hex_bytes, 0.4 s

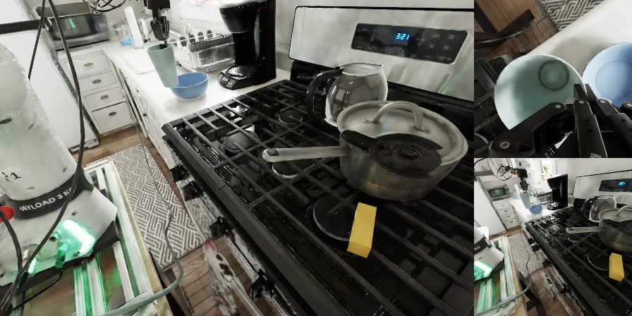R -274 170 869, -13 99 -11, 2 12 99, 4. Camera 385, -7 62 78, 99 11 0

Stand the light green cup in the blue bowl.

7D389A7C7800800800FFE
